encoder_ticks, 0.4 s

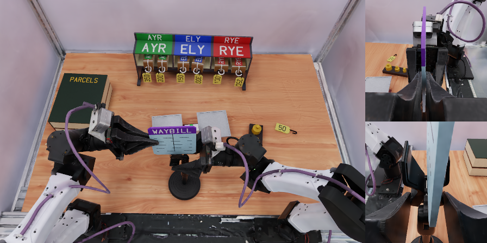R joints 49 76 25 59 -42 6, 147 40 221, -2 100 9, 100 2 0, 44. L joints -15 45 28 49 70 -32, 150 97 337, 4 -98 18, -100 -4 3, 4. Camera -164 16 965, 50 1 -86, 2 -100 0
2608,2912,2329,2719,1573,2121,44,1879,2556,2364,2601,2849,1686,4

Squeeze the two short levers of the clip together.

2608,2912,2329,2718,1573,2124,38,1874,2555,2364,2624,2850,1687,0
